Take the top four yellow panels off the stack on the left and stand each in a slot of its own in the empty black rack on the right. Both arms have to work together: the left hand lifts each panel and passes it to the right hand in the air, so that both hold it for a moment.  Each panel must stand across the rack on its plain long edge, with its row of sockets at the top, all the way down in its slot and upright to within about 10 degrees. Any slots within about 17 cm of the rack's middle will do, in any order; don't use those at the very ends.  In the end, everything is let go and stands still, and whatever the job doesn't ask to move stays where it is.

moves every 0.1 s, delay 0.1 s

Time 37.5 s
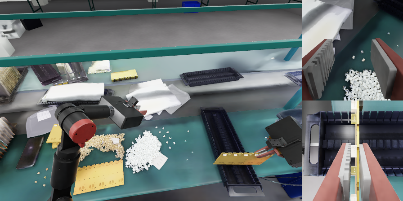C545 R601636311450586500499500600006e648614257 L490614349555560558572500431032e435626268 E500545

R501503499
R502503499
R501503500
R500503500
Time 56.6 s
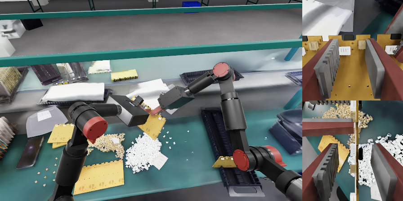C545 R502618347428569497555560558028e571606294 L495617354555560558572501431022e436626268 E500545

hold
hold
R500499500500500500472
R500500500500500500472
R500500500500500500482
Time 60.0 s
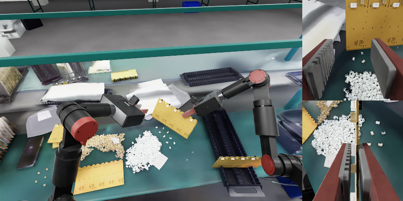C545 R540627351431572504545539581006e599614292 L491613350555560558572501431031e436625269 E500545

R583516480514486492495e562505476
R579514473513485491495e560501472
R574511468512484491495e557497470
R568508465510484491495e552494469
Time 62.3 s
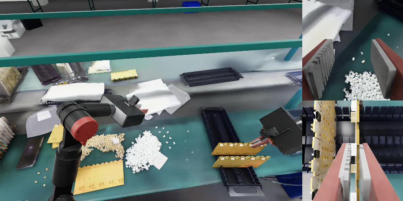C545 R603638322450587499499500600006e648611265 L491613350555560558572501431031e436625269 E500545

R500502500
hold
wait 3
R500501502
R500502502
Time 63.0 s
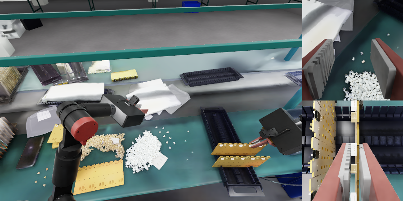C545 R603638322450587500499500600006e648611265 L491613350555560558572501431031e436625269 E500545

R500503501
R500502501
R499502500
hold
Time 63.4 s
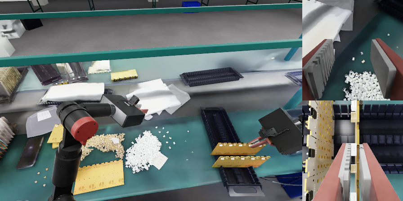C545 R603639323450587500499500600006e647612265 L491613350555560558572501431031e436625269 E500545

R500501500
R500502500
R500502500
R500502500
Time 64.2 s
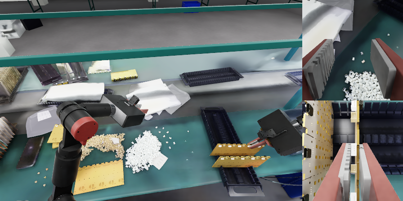C545 R603641323450587500499500600006e647612264 L491613350555560558572501431031e436625269 E500545

R500503500
R500504500
R500504500
R500503500
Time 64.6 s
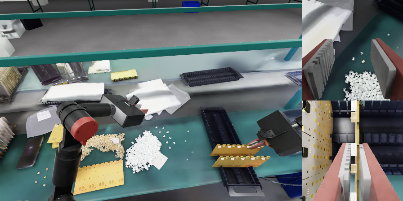C545 R603642323450587500499500600006e647612263 L491613350555560558572501431031e436625269 E500545

R500503500
R500503499
R500503499
R500503500
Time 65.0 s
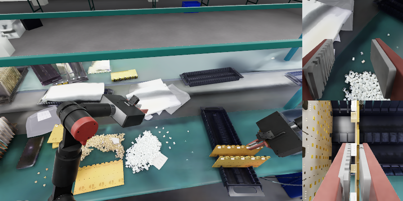C545 R603644323450587500499500600006e647613262 L491613350555560558572501431031e436625269 E500545

R500503500
R500502500
R500500500
hold
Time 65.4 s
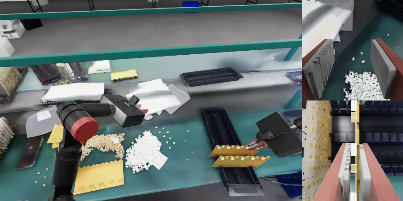C545 R603644323450586500499500600006e647613262 L491613350555560558572501431031e436625269 E500545

hold
R500499500
R500498499
hold
L496505504499499501500e499500501
L482517515496495505500e495499506
L462532528493490510500e490497512
L441543538490486513500e485495517
L422549542487482515500e481492521
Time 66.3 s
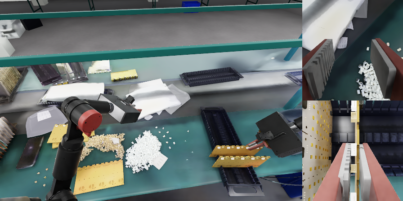C545 R603644323450586500499500600006e647613262 L480623358543570558579503438031e433624273 E500545

L406551539484479515500e478490525
L395549531482477513500e476487526
L391544520480476510500e476484526
L394537508480476507500e476482526
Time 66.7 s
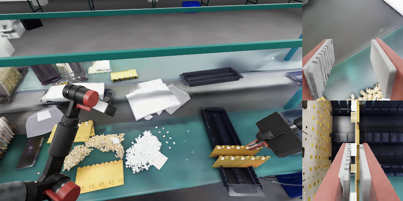C545 R603644323450586500499500600006e647613262 L439645372510589545593508464031e424620282 E500545

L404530496481477503500e477481524
L418525487482479500500e479481521
L436519483484482497500e482481519
L454513482487486496500e485483515
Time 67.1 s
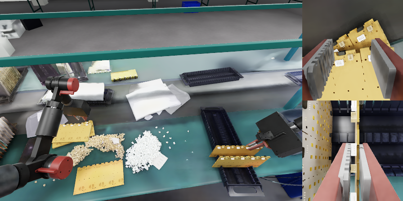C545 R603644323450586500499500600006e647613262 L401659370496598519600505494031e415612292 E500545

L471508485490490496500e489487511
L485504492494494497500e493492506
L495501498e497497502
L499500500
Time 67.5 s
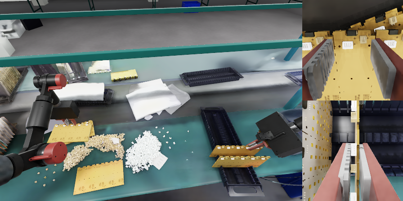C545 R603644323450587500499500600006e647613262 L390662364499600506600500507031e410608296 E500545

L499500500
L500499500
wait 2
R500500500500500500522 L501503501501500501500
R500500500500500500522 L503506502501500502500
R500496500500500500516 L502505501
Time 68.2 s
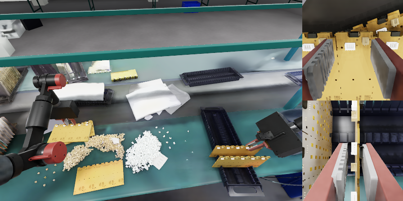C545 R603644323450587500499500600018e647613262 L390662365499600507600501507031e410608296 E500545

R501492500 L501503501
R501492500 L500502500
R501495501
R500495501 L500501500
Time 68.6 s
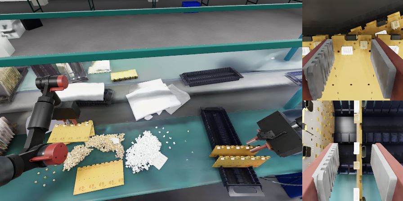C545 R603642322450587499499500600028e647612263 L390663365498600507600502507031e411608296 E500545

R501494500 L500502500
R501494500
R501495500 L500501500
R501495500 L500501501
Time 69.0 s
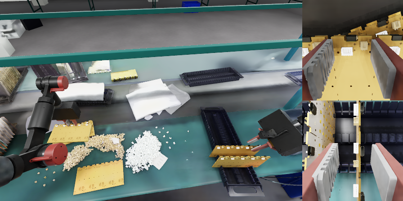C545 R603640322450587499499501600028e648612264 L390664365498600507600502507031e411608295 E500545

R501495500 L500501500
R500497500
R500498501 L500500500501500500468
R500497501 L500500500500500500468
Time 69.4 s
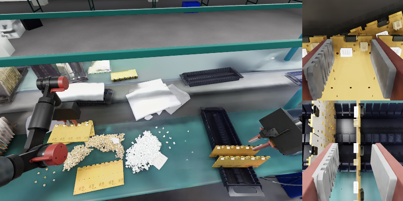C545 R603639322450587499499500600028e648611265 L390665365498600507600502507027e411608295 E500545

R501496500 L500500500500500500478
R501496500 L500500500500500500479
R500497500 L500500500500500500479
R500497500
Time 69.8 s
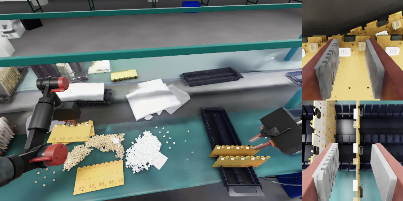C545 R604637322450587499499500600028e648611265 L390665365498600507600502508022e411609295 E500545

R501496500
R501496500
R500496500
R500496500
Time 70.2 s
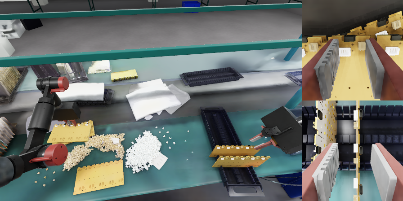C545 R604636322450587499499501600028e648610266 L390665365498600507600502508022e411609295 E500545

R500498501
hold
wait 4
L500492499506500501490
L500485499511500501490
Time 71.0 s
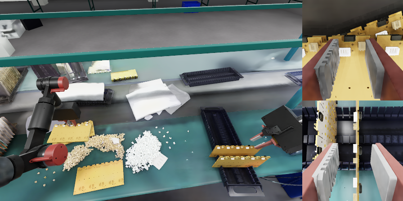C545 R604635322450587499499500600028e648610266 L390664365497600509600502508022e411610294 E500545

L501481496514500501490
L501476495518500501490
L507472492518503501490
L513468491518505501490
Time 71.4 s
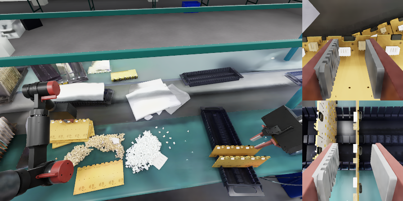C545 R604635322450587499499500600028e648610266 L391654364496595532600502507022e417618285 E500545

L518469491515506500490
L521471491512506500490
L513484495506504500490
L504497498
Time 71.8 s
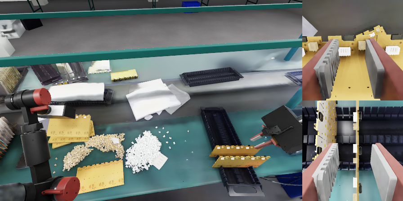C545 R604635322450587499499500600028e648610266 L398641362499586551600502499022e423623277 E500545

hold
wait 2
L505499502501501500490e501501499
L519496507503505501490e502502496
L538493513506510501490e503504493
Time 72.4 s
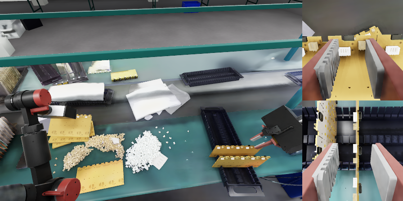C545 R604635322450587499499500600028e648610266 L400641362500585552600503497022e424624276 E500545

L558490515508515501490e505505490
L576488513509519500490e506506488
L591487506510521498490e508507486
L600485496510523496490e509507484
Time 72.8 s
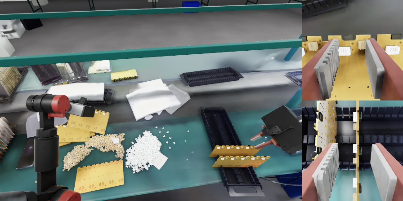C545 R604635322450587499499500600028e648610266 L427636368512578561596505474022e426626272 E500545

L605484485510524494490e509507484
L603483476509522493490e509506484
L594483468507520492490e509505485
L579483466506518493490e508504487
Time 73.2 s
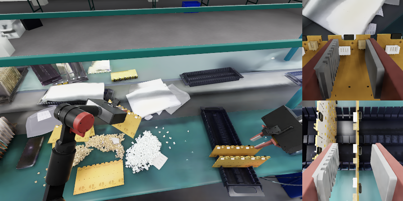C545 R604635322450587499499500600028e648610266 L471629361540567563583503444022e430629266 E500545

L559486470504514494490e506502490
L535492481502508496490e504501494
L512497493500502498490e501500498
L502499498
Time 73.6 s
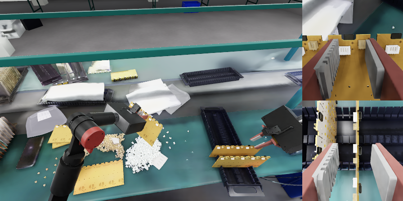C545 R604635322450587499499500600028e648610266 L492624351555560558572501431022e432630262 E500545

hold
hold
hold
R497500503500501501500e497501502
R487500512499505502500e489505509
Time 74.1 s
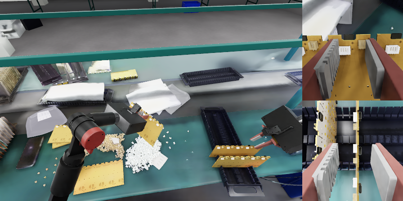C545 R604635322450587499499500600028e647611267 L493624350555560558572500431022e432630262 E500545

R473499524497510504500e478509519
R458498534495514507500e466511527
R445496539494517508500e455512531
R432493541491518509500e445510534
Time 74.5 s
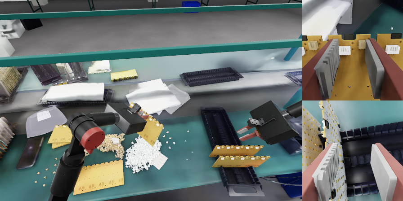C545 R590635333444583503517507598028e636614275 L493624350555560558572500431022e432630262 E500545

R422490540489518511500e436506535
R414487535487518511500e430501532
R408484527484516510500e427495528
R405481517483514508500e426489523
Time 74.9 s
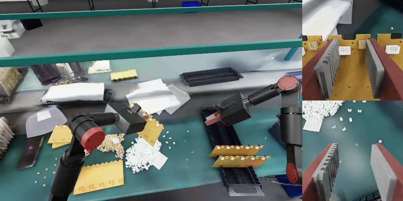C545 R557631349434575506541529586028e609616288 L493624350555560558572500431022e432630262 E500545

R407480508483512506500e429486515
R413480499484510505500e434484509
R422481492486508504500e443484503
R435483489488506502500e453485499
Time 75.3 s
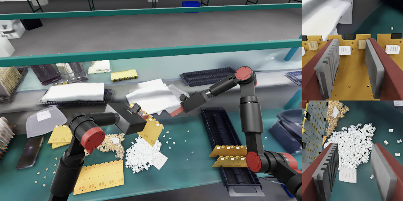C545 R520623351429570500552553567028e581610294 L493624350555560558572500431022e432630262 E500545

R452487489491504501500e465487498
R472492492495502500500e480492498
R490497497e493497499
hold
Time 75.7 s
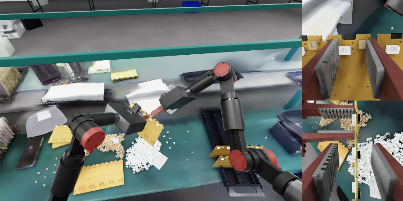C545 R503618347428569496555561558028e568606293 L493624350555560558572500431022e432630262 E500545

hold
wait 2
L503493504
L507486507
L508483508
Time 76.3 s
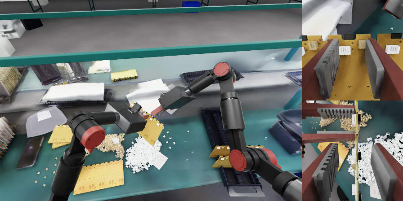C545 R502618347428569496555561558028e568606293 L493623351555560558572500431022e433629264 E500545

L507485508
L504492505
L501497501
hold
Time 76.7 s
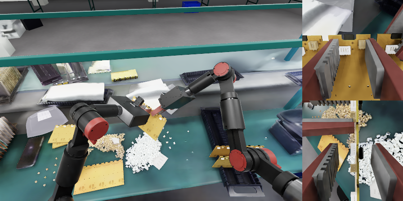C545 R502618347428569496555561558028e568606293 L496618354555560558572500431022e436626268 E500545

hold
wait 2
R500500500500500500472
R500500500501500500472
R500500500500500500482
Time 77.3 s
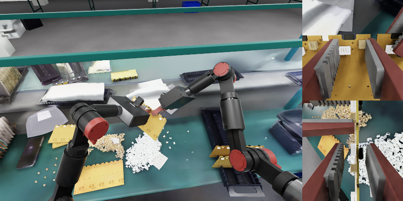C545 R502618347428569496555560558012e568606293 L496618354555560558572500431022e436626268 E500545

R500500500500500500494
R500500500500500500494
R500500500500500500494
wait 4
L500500500500500500514
L500500500500500500510
